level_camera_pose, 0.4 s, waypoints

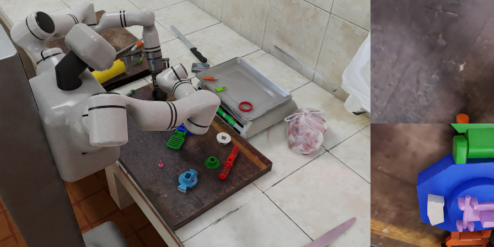R 34 952 1093, 21 84 50, -91 -1 41, 49. L -85 946 1114, 14 92 -36, 40 28 87, 13. Camera 1010, 0 68 73, 100 0 0
R508738523521584550409499541049 L479736528514592464540528587013

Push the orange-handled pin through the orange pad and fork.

R508738522521584550409499541036 L483738526514593465540527588000
